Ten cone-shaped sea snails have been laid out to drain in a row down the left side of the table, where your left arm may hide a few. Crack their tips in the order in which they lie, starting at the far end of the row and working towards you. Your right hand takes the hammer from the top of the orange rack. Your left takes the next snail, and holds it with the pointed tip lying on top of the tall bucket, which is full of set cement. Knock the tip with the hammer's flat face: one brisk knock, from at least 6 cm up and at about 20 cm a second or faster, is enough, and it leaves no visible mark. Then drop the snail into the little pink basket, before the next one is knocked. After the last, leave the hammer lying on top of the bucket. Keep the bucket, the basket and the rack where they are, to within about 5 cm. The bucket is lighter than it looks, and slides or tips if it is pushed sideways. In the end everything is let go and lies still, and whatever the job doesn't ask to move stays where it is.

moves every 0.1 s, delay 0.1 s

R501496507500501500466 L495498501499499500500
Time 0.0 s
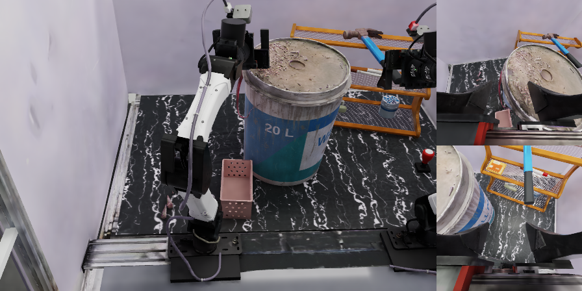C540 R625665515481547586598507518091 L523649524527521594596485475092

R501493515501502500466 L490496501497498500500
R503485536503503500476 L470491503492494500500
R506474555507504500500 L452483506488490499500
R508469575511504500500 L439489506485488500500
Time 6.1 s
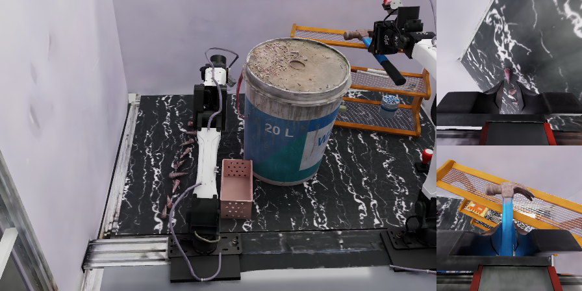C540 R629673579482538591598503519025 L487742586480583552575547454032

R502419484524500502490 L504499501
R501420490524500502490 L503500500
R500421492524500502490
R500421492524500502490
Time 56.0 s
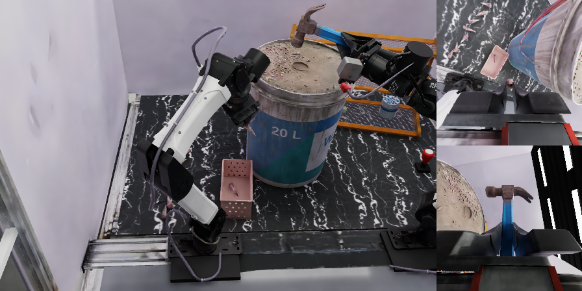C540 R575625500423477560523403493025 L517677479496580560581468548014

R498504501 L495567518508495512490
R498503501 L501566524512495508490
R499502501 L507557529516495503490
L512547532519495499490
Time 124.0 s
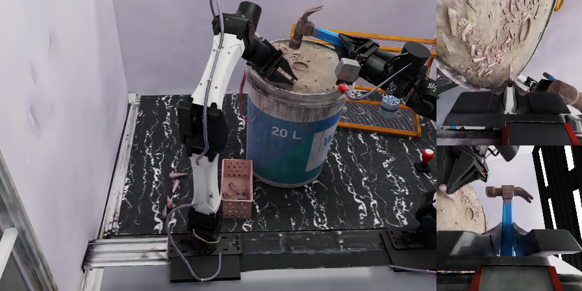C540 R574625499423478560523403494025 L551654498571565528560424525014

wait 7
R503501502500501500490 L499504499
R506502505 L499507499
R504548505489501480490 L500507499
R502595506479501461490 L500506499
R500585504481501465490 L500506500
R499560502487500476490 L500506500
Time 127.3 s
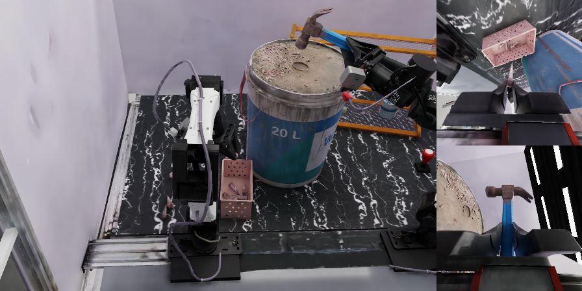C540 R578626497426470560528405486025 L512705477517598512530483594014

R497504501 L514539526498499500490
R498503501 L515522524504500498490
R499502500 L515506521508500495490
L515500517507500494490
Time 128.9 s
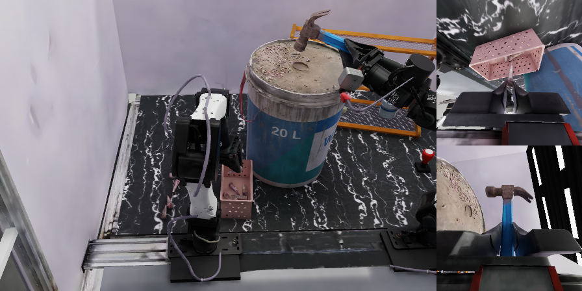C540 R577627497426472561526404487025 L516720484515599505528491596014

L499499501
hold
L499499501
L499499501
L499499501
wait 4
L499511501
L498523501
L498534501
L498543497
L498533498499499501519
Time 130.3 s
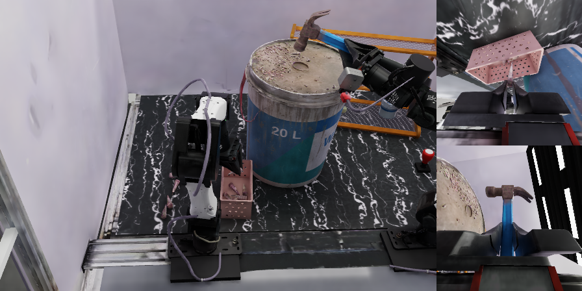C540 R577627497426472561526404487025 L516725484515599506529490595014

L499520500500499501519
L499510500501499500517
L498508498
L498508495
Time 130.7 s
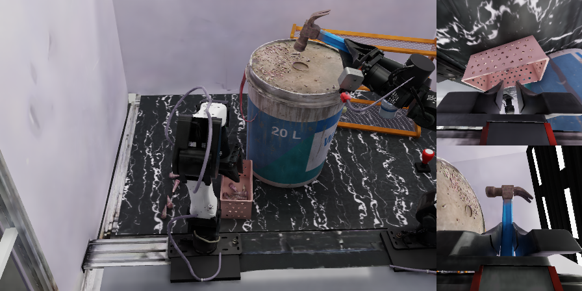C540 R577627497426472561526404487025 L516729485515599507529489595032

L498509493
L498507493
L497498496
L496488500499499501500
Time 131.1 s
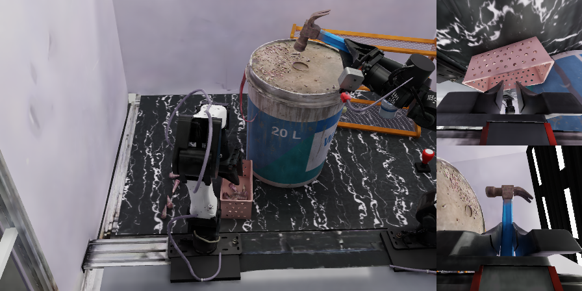C540 R577627497426471561526404487025 L516731484515599505529490595032

L485477507498494502500
L474467513497489502500
L454471523496482503500
L440482524493478503500
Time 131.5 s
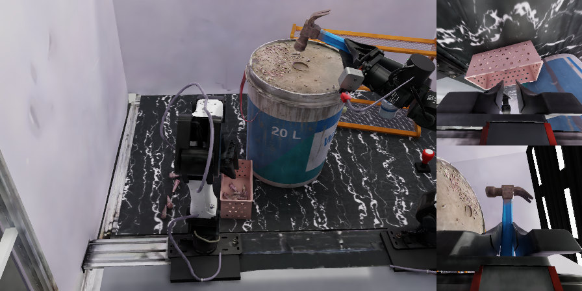C540 R577627497426471561526404487025 L511725488515599507521490597032

L428502523491476504500
L423513524491477503500
L421524526494479503500
L419530530497481503500
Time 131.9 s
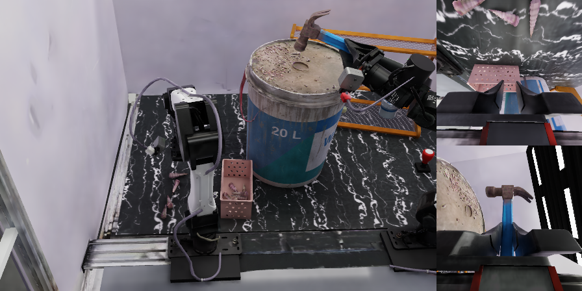C540 R577627497426471561526404487025 L489727496512599501491500600032

L430531529501486504500
L440528528503489505500
L462517521504495505500
L477506517504498504500
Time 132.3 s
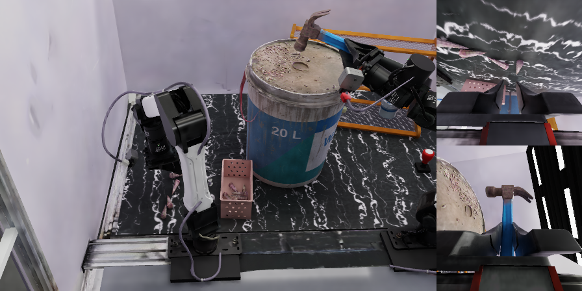C540 R577627497426471561526404487025 L469739501512599499473505596032

L487498513504501504500
L491495510503501503500
L492496508502501502500
L493496506
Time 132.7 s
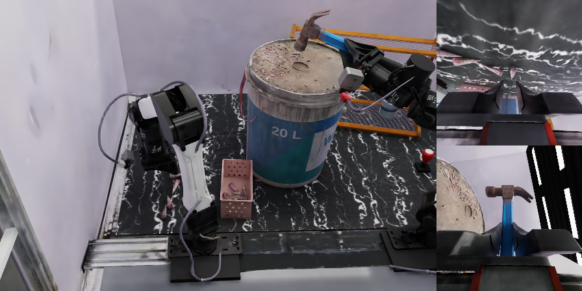C540 R577627497426471561526404487025 L467741503510599501472502596032

L494496506
L494496505
L495496504
L497498501
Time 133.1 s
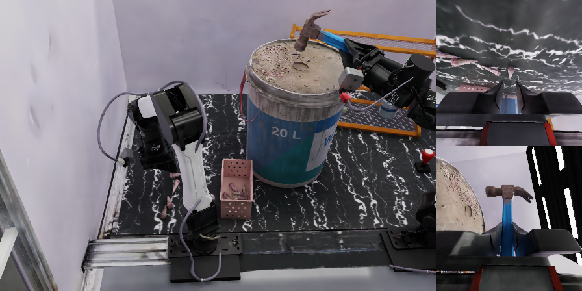C540 R577627497426471561526404487025 L466740505509600502472500596032

hold
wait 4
L500506498499502502500
L499513497498504504500
L499520497498505504500
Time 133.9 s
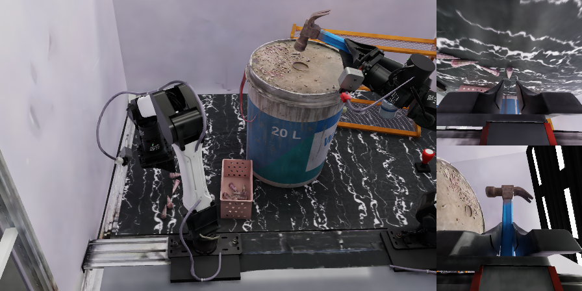C540 R577627497426471561526404487025 L465740505508600502473500596032

L500527498499505504500
L502529497499504503500
L503526498500503502500
L503518500501502502495
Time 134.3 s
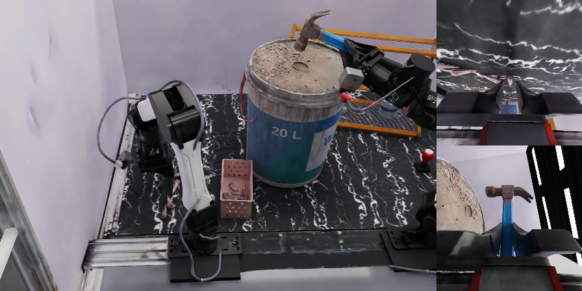C540 R577627497426471561526404487025 L463746504505600500475501597032

L503511501501502501495
L504508500
L505507499
L505507498
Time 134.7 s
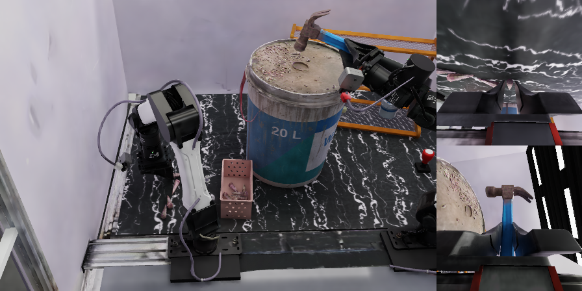C540 R577627497426471561526404487025 L463748505504600501476500597027

L505506498
L505505498500501500493
L505503498500501500494
L503501500500501500475
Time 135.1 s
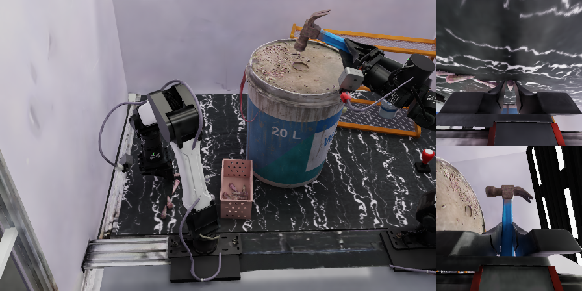C540 R577627497426471561526404487025 L463749504504600501477500597024

L502500499500500500478
L502500499500500500486
L502500499500500500486
L502500499500500500486
L502485499501500501490
L502470499502500502490
R500500499 L504441499505500503490
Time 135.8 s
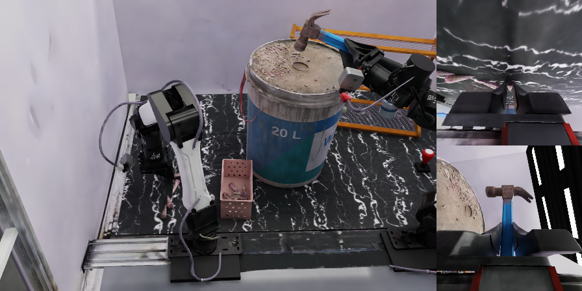C540 R577627497426471561526404487024 L464749504504600501477500597014

L504414499508500504490
R500500498 L505394501512499505490
R500501498 L509388499513500506490
L518393492513501504490
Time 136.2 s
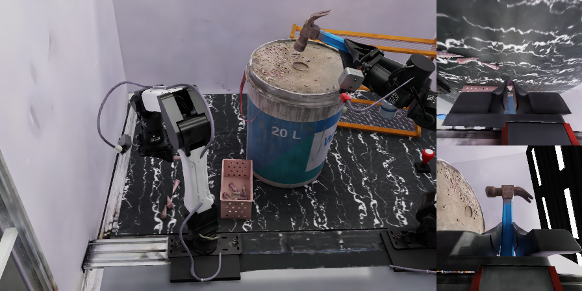C540 R577627497425471560526404487024 L464727506497599511479489597014

R501500499 L524399488513501503490
L528401488515502503490
L531401489518503503490
R502501500 L536402491521506504490
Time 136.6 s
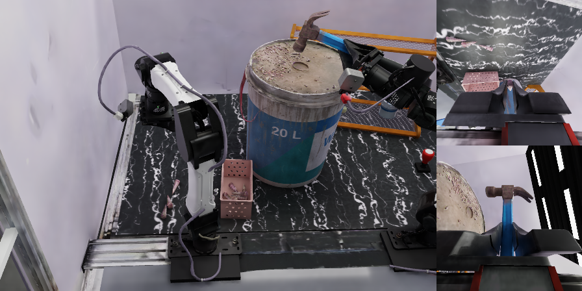C540 R576627496425471559527404488024 L469697506490596527485472595014

R502501501 L539404492523508504490
L544408493525511504490
L547411495526513504490
R499502500 L552418496527517503490
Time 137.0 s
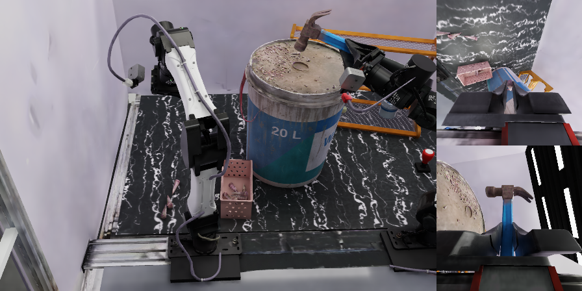C540 R577627496426471560527405487024 L480668506487586549499450587014

R499502500 L555423498528519503490
R498502500 L558432500528522502490
R498502500 L561437502529524502490
R499502500 L563445507530525502490
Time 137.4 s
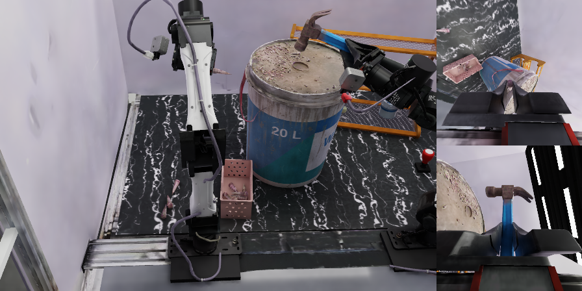C540 R577627496426471560527405487024 L498650506499572569521432571014

R499502500 L565449512531526502490
R499502501 L566462516529525502490
R499502500 L566475519526523503490
R499502500 L561490521521519504490
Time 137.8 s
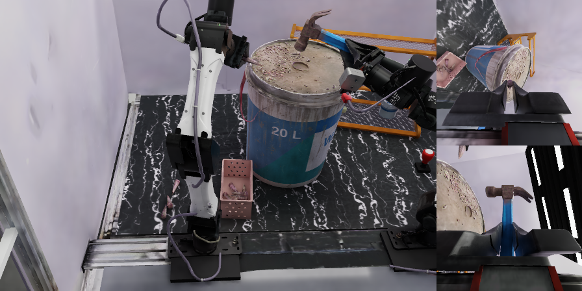C540 R577627496426471560527405487024 L521643507521558579541421547014

R499502500 L555497522518516504490
R499502500 L540500520514511504490
L529502518511507504490
L518501516507504503490
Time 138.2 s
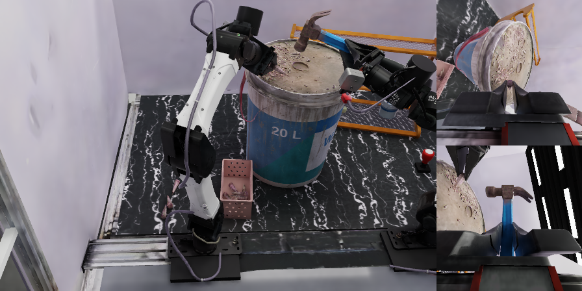C540 R577627496426471560527404487024 L538650510533554577554422532014

L512502512505502503490
L505498510504501501490
L502498507503500501490
L501501506501500501490
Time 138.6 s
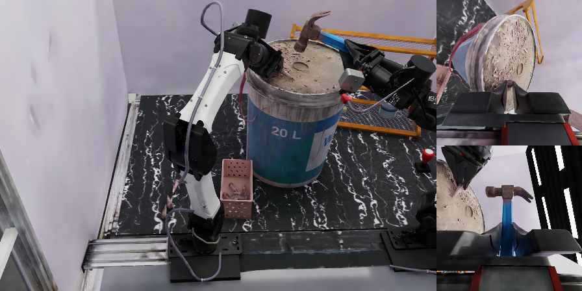C540 R577627496426471560527404487024 L542653512533555577557424529014

L501504505500500502490
L501503505
L500503505
L500503504
L500503504
L500503504
L500503504
L500503504
L500502503
L499501502
hold
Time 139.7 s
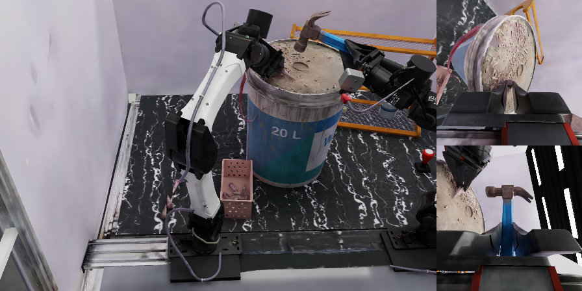C540 R577627496426471560527404487025 L543653514533555577558424529014

hold
L498500499
L498500499
L498500499
L498500499
L498500499
L498500499
L498500499
L498500499
L498500499
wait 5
R502502498499500501490 L499502499
R505503495 L499503499
R499548498490501480490 L499503499
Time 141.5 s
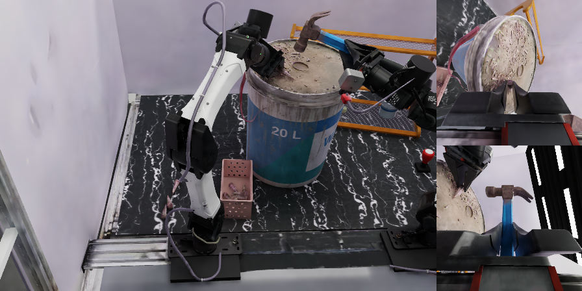C540 R577628496425471560527404487025 L543653514533555577559424529014

R495591501482501460490 L500503499
R495579504484502465490 L500503499
R496558505489502475490 L501503499
R503492505502502504490 L500503499
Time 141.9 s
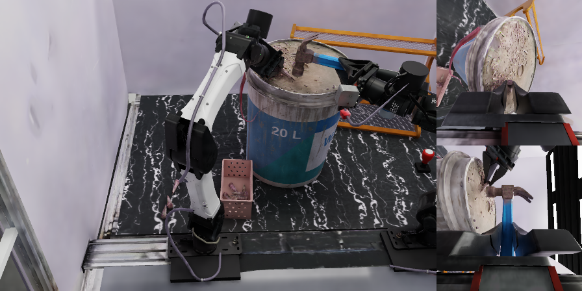C540 R576641495421492561507400497025 L542653514532554577559424529014

R509440506511501526490 L501503499
R509441505511501525490 L494494495501499499490
R509449504509501521490 L488484492503498498490
R509466501506501513490 L473469480507497499490
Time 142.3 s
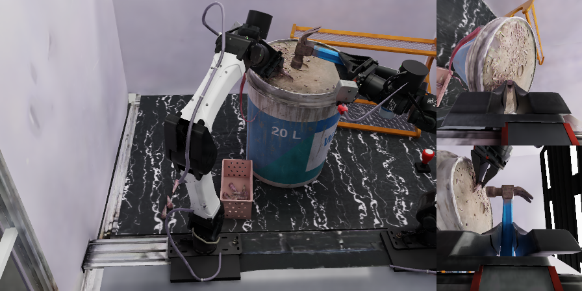C540 R576635496423481561518402492025 L542653514532554578559424528014

R506478500503500508490 L460454469511497499490
R505484501502500505490 L453452461512497501490
R504487501501500504490 L453452456514499503490
R504489501501500503490 L462476457510502508490
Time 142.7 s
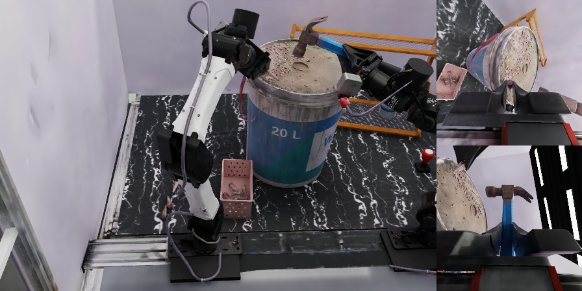C540 R577630496425474561524404488025 L530648505525553581562427529014

R503490501 L468501462505504512490
R502491500 L477531472500507517490
R501493499 L483554481496509520490
R500497499 L490569491494511521490
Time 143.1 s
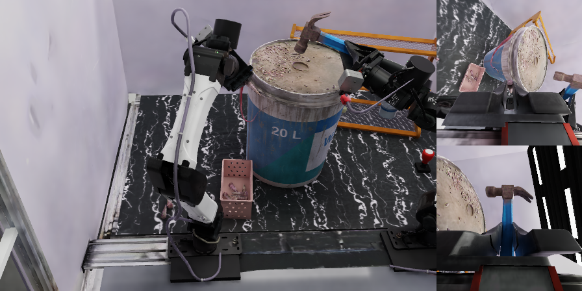C540 R578628497426472561526404487025 L518653492519556581574438526014

L495571499495512520490
R499503500 L499571507498512518490
R499503500 L504568515501512516490
R499503500 L509566521504511512490
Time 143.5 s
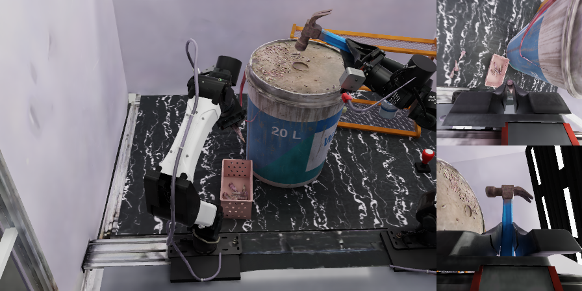C540 R578627496426471561527405487025 L512684485510573567590464526014

R499503500 L513564525506511509490
R499503500 L514554527509508504490
R499503500 L515544528511506500490
R499503500 L516523529513503496490
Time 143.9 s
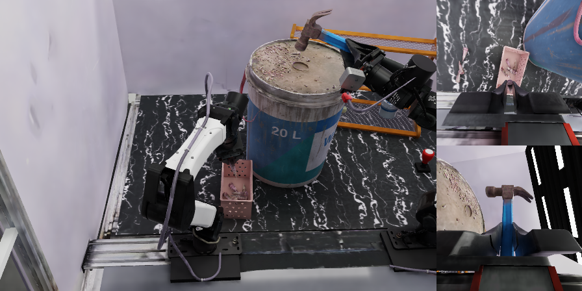C540 R578627496426471561527405487025 L511713484503582557597484518014

R499503500 L517508528514502493490
R499503500 L518492527514501491490
R499503500 L517485524513501491490
R500502501 L516482521512500491490
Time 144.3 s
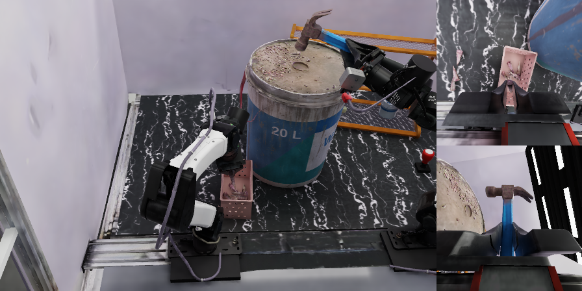C540 R578627496426471561527405487025 L511723486502581559598486515014

R500503501 L515482519511500492490
R500502501 L514483517509500492490
R499502500 L514484516508500492490
R499502500 L512485514507500493490
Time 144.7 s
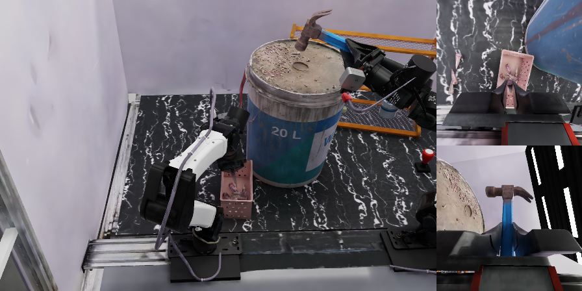C540 R578627496426471561527405487025 L512722488504579562598484514014

R500502500 L511487512506500494490
R500502501 L509489509504500495490
R500502501 L507491506503500496490
R499502500 L505493503502500497490
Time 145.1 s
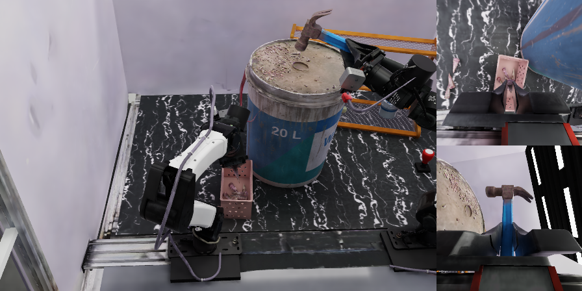C540 R578627496426471561527405487025 L514720490506575565597481513014

R499502500 L503494502
R499502500 L501497500
R500502501
R500502501
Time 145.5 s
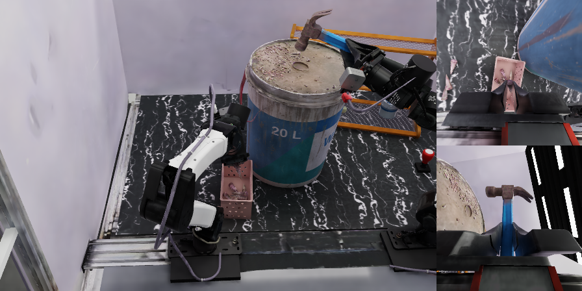C540 R578627496426471561527405487025 L515719491508574566597478513014

R499502500
hold
hold
hold
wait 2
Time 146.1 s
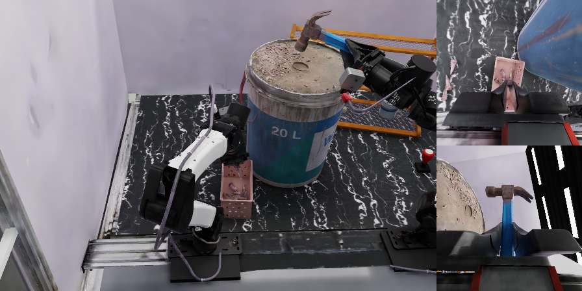C540 R578627496426471561527405487025 L515718491508574567597478513014

hold
L499513499
L498524499
L498535499
L498544498
L499532500499500500518
L500518502501500500518
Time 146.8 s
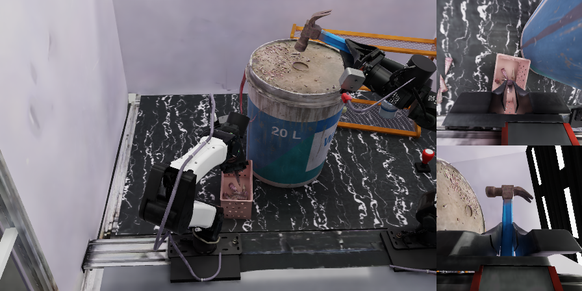C540 R577627496426471561527404487025 L515727490508575566597479513015

L500507504501500500517
L500507502
L498509500
L498510499
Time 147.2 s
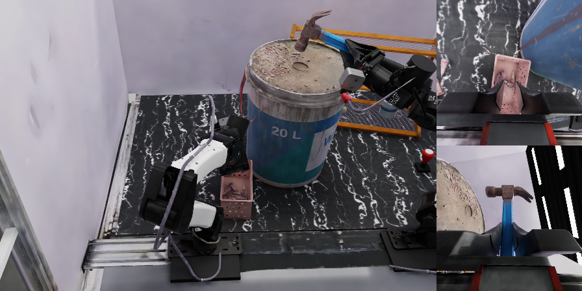C540 R577627496426471561527404487025 L515727491509574567597477513031

L498509498
L497502497
L497492497498501502500
L488476493497501503500
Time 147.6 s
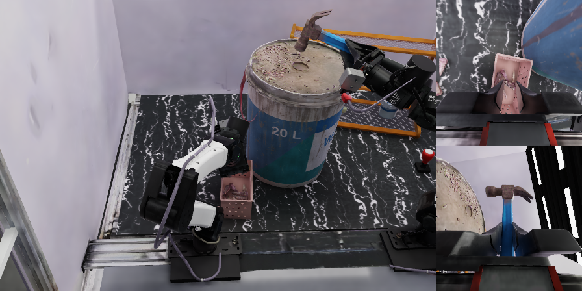C540 R577627496426471561527404487025 L515729491508575566597478513031

L478463488495501505500
L463458484492500507500
L452464478487500509500
L445486477478502513500
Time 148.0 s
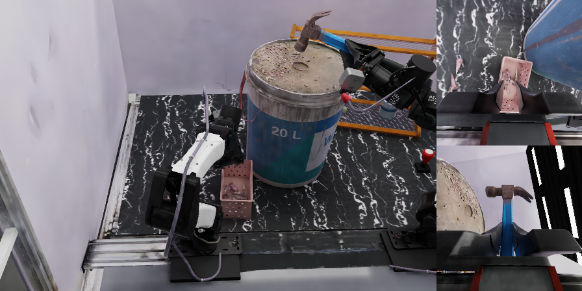C540 R577627496426471561527404487025 L508719491504576565597481516031

L445500478472505514500
L450514487467512513500
L454522495465518512500
L459526504466524509500
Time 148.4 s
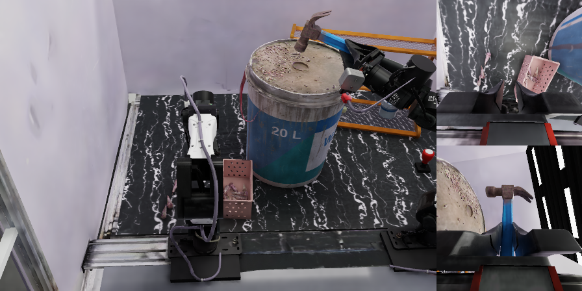C540 R577628496426471561527404487025 L490719488492589545598497522031

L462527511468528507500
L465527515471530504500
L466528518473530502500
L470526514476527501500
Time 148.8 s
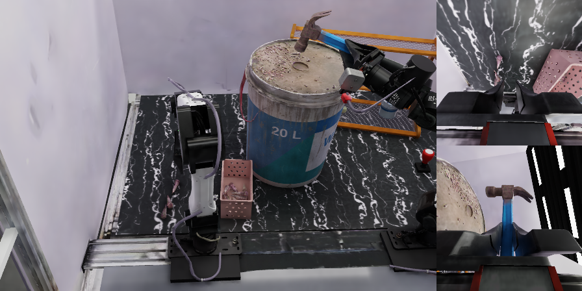C540 R577628496426471561527404487025 L478731493494599512600507499031

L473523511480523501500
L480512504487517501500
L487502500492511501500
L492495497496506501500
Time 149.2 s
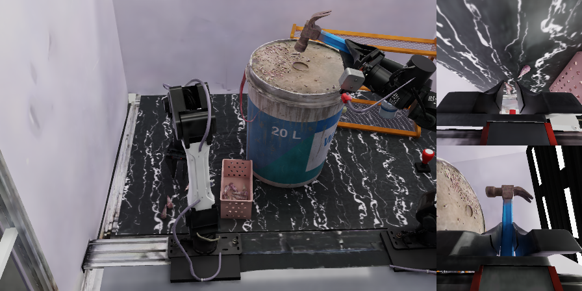C540 R577628496426471561527404487025 L472741497495600495597504478031

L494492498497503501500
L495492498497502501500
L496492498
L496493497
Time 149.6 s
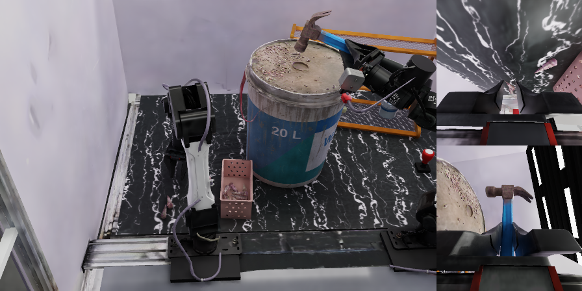C540 R577628496426471561527404487025 L471742498495600495597504474031

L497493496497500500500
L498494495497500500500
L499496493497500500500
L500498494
